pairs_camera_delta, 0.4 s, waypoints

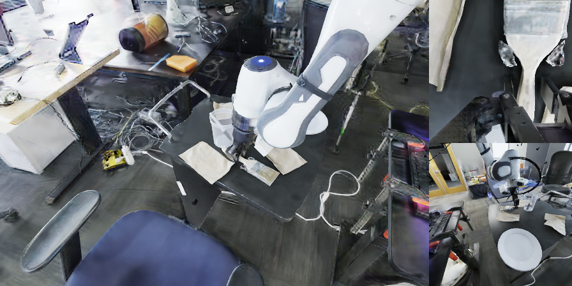R 80 45 784, -5 64 77, -64 57 -52, 36. Camera 591, -2 -72 -69

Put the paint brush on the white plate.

position x=+2 y=+1 z=-2 rotation rx=+0.0 ry=+0.4 rz=-0.4 grip=-35
